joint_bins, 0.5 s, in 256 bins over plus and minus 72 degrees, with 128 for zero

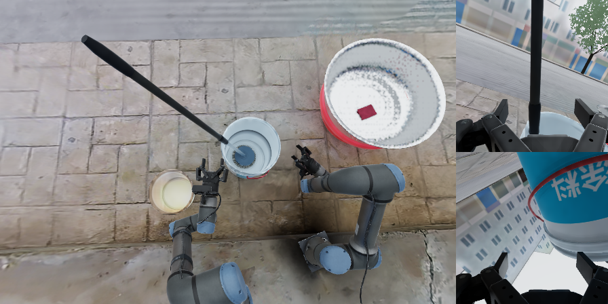R joints -108 -141 -126 -70 -135 41, 550 -427 220, 83 48 27, -55 72 42, 88. L joints -93 -116 -122 59 66 -23, 622 35 509, 89 -45 0, -42 -82 38, 87. Camera 399 51 1555, 21 -8 -97, -37 -93 0

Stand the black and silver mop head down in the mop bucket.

128 128 128 128 128 128 255 128 128 128 128 128 128 254
